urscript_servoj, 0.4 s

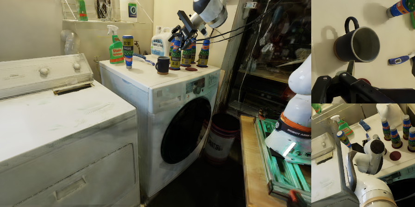R joints -44 -2 23 -122 43 154 62, 643 -208 167, 67 6 -74, 68 -47 57, 88. Camera 330 718 308, 35 -80 -49, -91 -42 4
servoj([-0.7613, -0.0401, 0.4057, -2.1308, 0.7466, 2.6856, 1.0900])
rq_move(0)

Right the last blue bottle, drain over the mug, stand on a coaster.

servoj([-0.6769, 0.1127, 0.4204, -1.9309, -0.0650, 2.6757, 1.5175])
